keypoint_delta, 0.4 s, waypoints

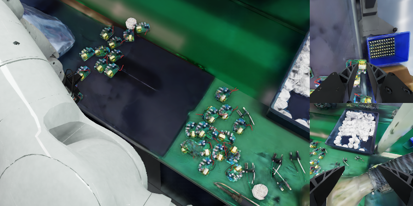R 556 576 12, 18 83 52, 94 1 -33, 89. L -294 785 321, 1 100 0, -64 0 -76, 30. Camera 805, 0 93 37, 100 0 0

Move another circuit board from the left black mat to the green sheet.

L501498499518500525480501479
